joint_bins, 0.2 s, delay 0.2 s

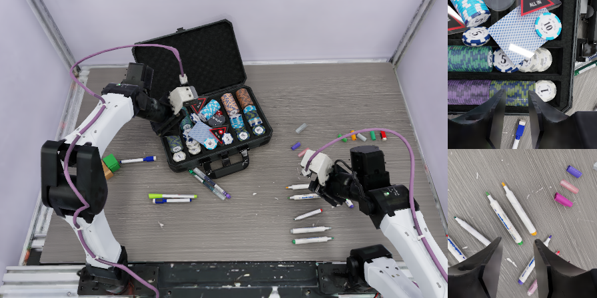R joints 11 45 32 -36 -23 -47, 214 -218 120, 52 50 -69, 84 -47 28, 35. L joints -10 105 84 -44 33 53, 397 164 125, 25 -59 -77, -94 -35 -3, 24. Camera -159 8 951, 50 2 -86, -1 -100 -3

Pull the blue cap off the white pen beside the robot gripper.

134 130 128 132 130 129 119 137 129 130 117 127 144 67
